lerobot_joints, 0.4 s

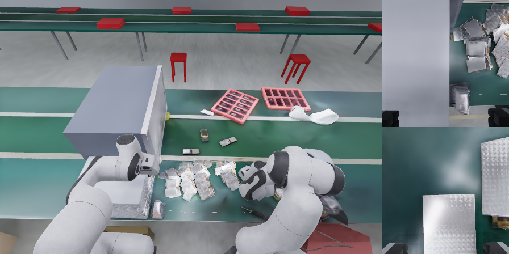R joints -22 22 5 -153 -28 174 -61, 382 -353 25, -1 -1 -100, 89 45 -1, 63. L joints -1 -37 0 -160 0 121 45, 322 273 301, -3 -1 -100, -1 -100 1, 78. Camera -96 17 1131, 67 0 -74, 1 -100 1
{"right_j1.pos": -22.0, "right_j2.pos": 22.4, "right_j3.pos": 5.4, "right_j4.pos": -153.0, "right_j5.pos": -27.8, "right_j6.pos": 174.1, "right_j7.pos": -61.4, "right_grip.pos": 81, "left_j1.pos": -1.0, "left_j2.pos": -37.3, "left_j3.pos": 0.1, "left_j4.pos": -160.0, "left_j5.pos": -0.4, "left_j6.pos": 120.6, "left_j7.pos": 44.6, "left_grip.pos": 100}

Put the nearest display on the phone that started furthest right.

{"right_j1.pos": -21.5, "right_j2.pos": 23.1, "right_j3.pos": 5.1, "right_j4.pos": -152.7, "right_j5.pos": -27.5, "right_j6.pos": 174.7, "right_j7.pos": -62.1, "right_grip.pos": 81, "left_j1.pos": -1.0, "left_j2.pos": -37.3, "left_j3.pos": 0.1, "left_j4.pos": -160.0, "left_j5.pos": -0.4, "left_j6.pos": 120.6, "left_j7.pos": 44.6, "left_grip.pos": 100}
